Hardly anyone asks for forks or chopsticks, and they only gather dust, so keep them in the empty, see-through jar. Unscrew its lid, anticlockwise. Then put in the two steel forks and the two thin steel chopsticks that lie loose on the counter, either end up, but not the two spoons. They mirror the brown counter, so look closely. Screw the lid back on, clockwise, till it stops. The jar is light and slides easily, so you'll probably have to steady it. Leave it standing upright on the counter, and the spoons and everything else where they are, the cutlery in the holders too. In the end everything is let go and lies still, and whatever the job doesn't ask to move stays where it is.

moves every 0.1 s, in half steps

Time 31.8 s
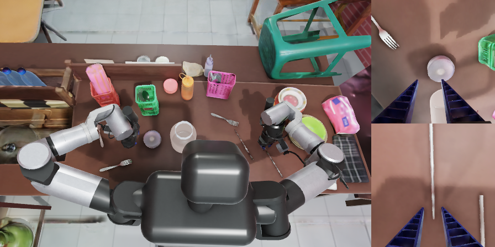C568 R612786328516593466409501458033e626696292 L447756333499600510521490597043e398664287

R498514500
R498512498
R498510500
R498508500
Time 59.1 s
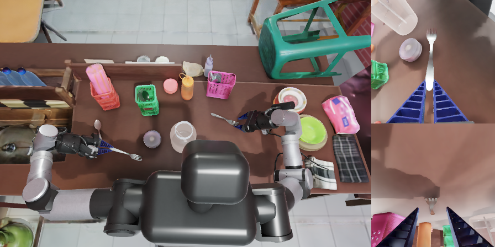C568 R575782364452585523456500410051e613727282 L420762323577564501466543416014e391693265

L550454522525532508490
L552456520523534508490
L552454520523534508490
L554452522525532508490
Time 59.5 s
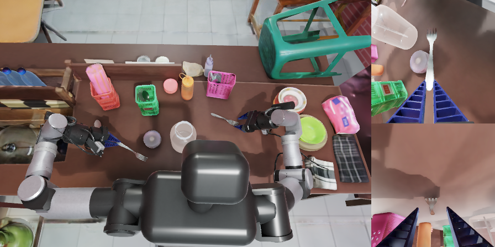C568 R575782364452585523456500410051e613727282 L430753327573569495446552434014e390687267

L554454520523532508490
L556454518523534510490
L558454518525534510490
L557454516525534508490
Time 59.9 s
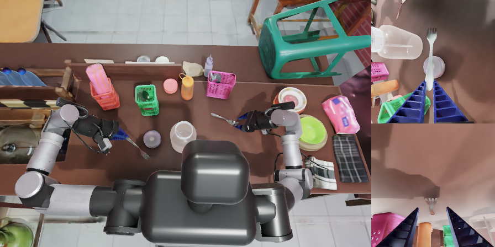C568 R575782364452585523456500410051e613727282 L441745331566575491429557458014e391683271

L557454516523534508490
L559454515523534508490
L559454513523532508490
L559454513523532508490
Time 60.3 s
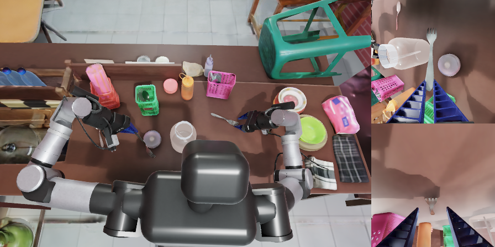C568 R575782364452585523456500410051e613727282 L453735334559580488419557485014e392682278

L561454511523534508490
L563454513525534508490
L563454513525534508490
L563454511523532508490
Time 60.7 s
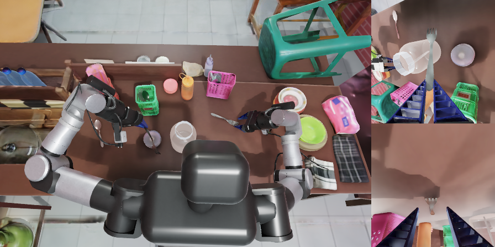C568 R575782364452585523456500410051e613727282 L465727337551585489416552514014e396683288

L563454511523532508490
L565454511523534508490
L565454511523534508490
L565454509525532508490e543470557
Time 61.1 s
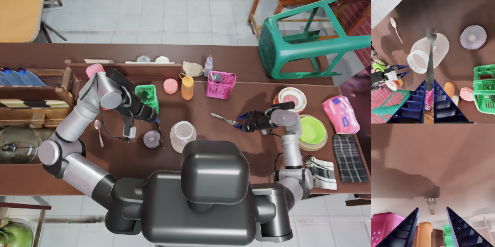C568 R575782364452585523456500410051e613727282 L478717339543590492419543541014e404682301

L563454509525532508490e542460551
L563454509523534510490
L565454511523532508490
L565454511523532508490
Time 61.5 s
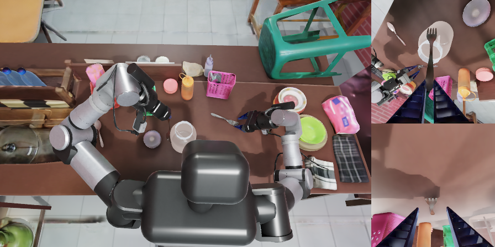C568 R575782364452585523456500410051e613727282 L491708341536593498430529565014e415675312

L565454509523532508490e555446536
L565454509523532508490e554438526
L563454511523530508490
L565454511523530508490
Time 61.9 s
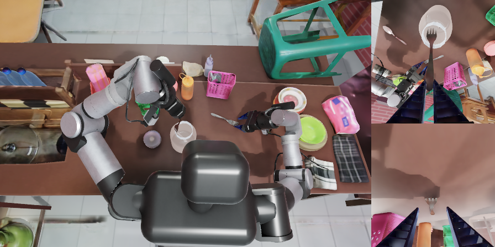C568 R575782364452585523456500410051e613727282 L504699343531595506446513583014e427665318

L567454509523532508490
L567454507523532508490e561440507
L539472505512518505490e530454496
L510488503
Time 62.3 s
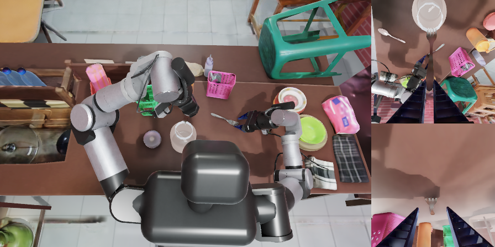C568 R575782364452585523456500410051e613727282 L514692344528595512461500592014e437657320

hold
hold
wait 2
L500512500502500498490
L498524498502500496490
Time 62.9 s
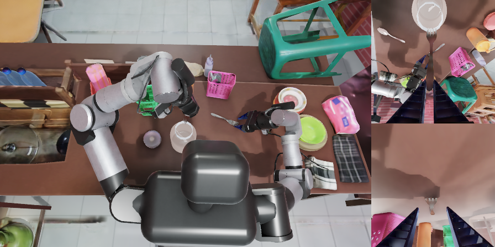C568 R575782364452585523456500410051e613727282 L514694344529595512461500592014e436658320

L496530498502500496490
L496530498502500496490e469502488
L496530498502500496490e469500486
L494530500504500496490
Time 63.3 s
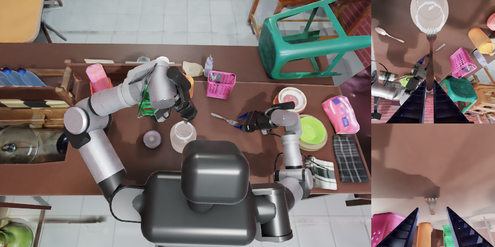C568 R575782364452585523456500410051e613727282 L514700344532594514461500592014e431660319

L496532498
L494524498502500498490
L496524498502500496490
L496526498
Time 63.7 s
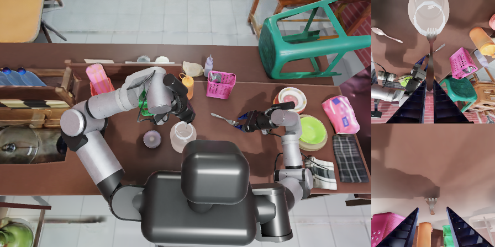C568 R575782364452585523456500410051e613727282 L513705344535593515461500592014e427663318

L496530498502500496490
L496530498
L496532498502500496490
L496530498502500494490
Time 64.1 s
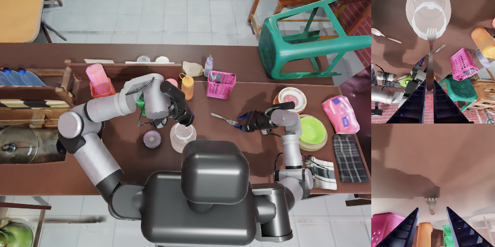C568 R575782364452585523456500410051e613727282 L513711343538591516461500592014e423666316

L494532496
L496524496502500498490
L498524498502500496490
L496526498
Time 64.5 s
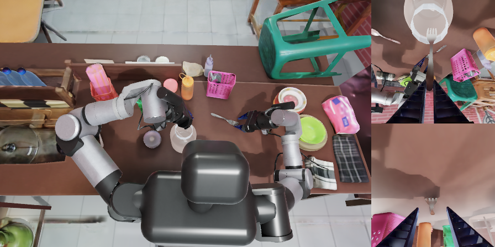C568 R575782364452585523456500410051e613727282 L512716343540590517460500592014e420669315

L494532496502500496490
L496530498
L496532496502500496490
L496530498
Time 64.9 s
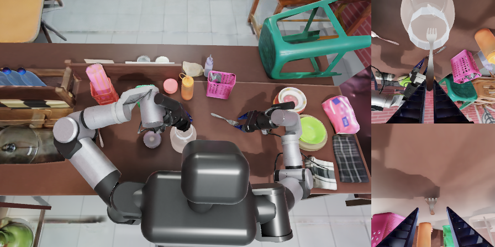C568 R575782364452585523456500410051e613727282 L512722343543589518460500592014e417672313

L494532496502500496490
L496524496
L496526494502500496490
L498526498
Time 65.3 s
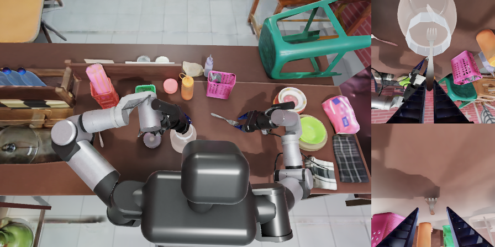C568 R575782364452585523456500410051e613727282 L511727343545587520460500592014e414675311

L496532496502500496490e487528491
L496530496e487528489
L498530494500502496490
L498528496502502494490
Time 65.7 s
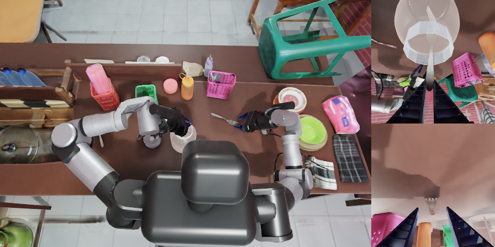C568 R575782364452585523456500410051e613727282 L511733343548585521461500592014e411680309

L496532496
L496524496502500498490
L498522496502500496490
L496528496
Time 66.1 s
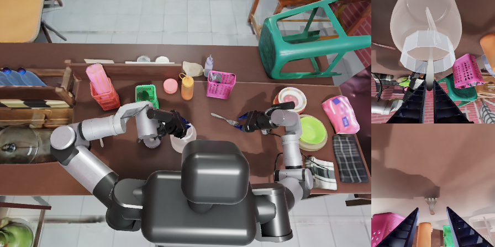C568 R575782364452585523456500410051e613727282 L510738342550584522460500592014e409683307

L496532494502500496490
L496530496
L496532494500500496490
L496530496502500496490
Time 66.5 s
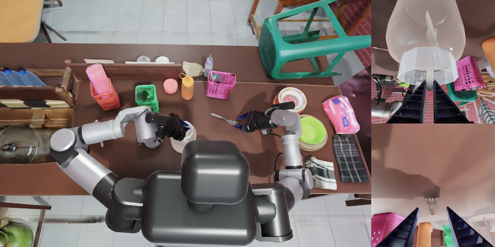C568 R575782364452585523456500410051e613727282 L510744342553582523460500592014e407686305

L496530496502500496490
L498524494
L498516496
L500510498
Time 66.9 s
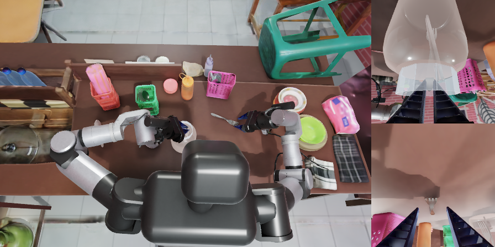C568 R575782364452585523456500410051e613727282 L509748342554581523460500592014e406688303

L500506498500500498514
L500504500500500498506
hold
hold
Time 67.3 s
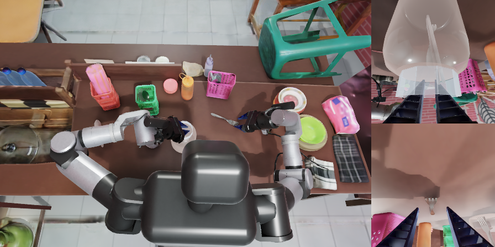C568 R575782364452585523456500410051e613727282 L509748342555581523460501592020e406688303

hold
hold
hold
L488462495
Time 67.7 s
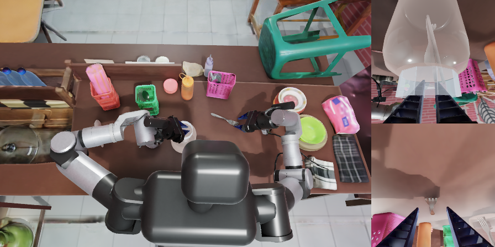C568 R575782364452585523456500410051e613727282 L508747341555581523460501592020e405687302

L475424490
L457400493502506506540
L439402495501510512540e477436464
L420414506500514520540e486448471
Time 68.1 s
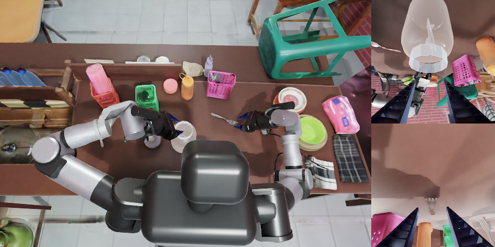C568 R575782364452585523456500410051e613727282 L498730339550585518466500594059e401675297

L409428511498518528540
L443456513499508518538
L487480509502500504522
L500498500500500500507
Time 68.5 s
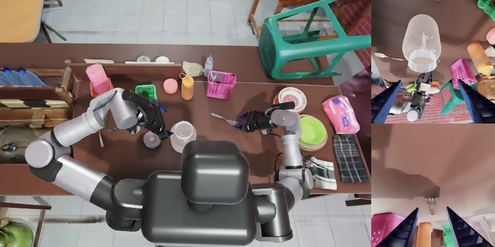C568 R575782364452585523456500410051e613727282 L488723340542589515471497596102e401671295

hold
hold
L492520505500504504500e502508506
L466578521497510518500e508526519
L430652528493518535500e517548533
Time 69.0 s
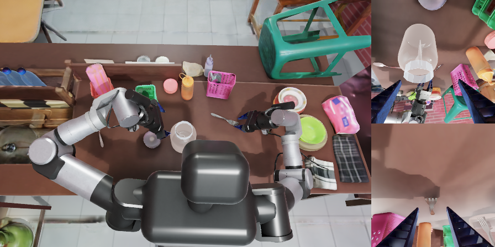C568 R575782364452585523456500410051e613727282 L483734344534593514477494597102e402674298

L403698514490526547500e521564536
L389706489486532553500e523570532
L397676472484532547500e524562526
L430614473486522531500e515542515
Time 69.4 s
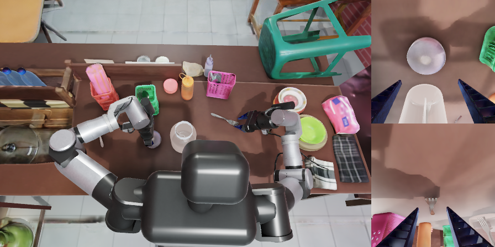C568 R575782364452585523456500410051e613727282 L463770342503600502501498600102e406686303

L471546486493508513500e506518506
L496510496
hold
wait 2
R498508504
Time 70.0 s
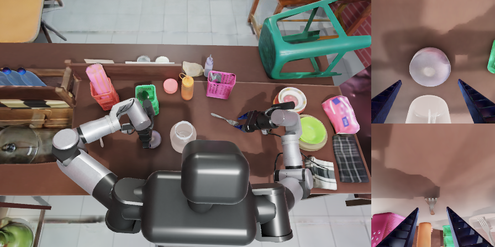C568 R575782364452585523456500410051e612727282 L461774341500600500503500600102e407688304

R499516508
R498526504
R500530502
R500522498
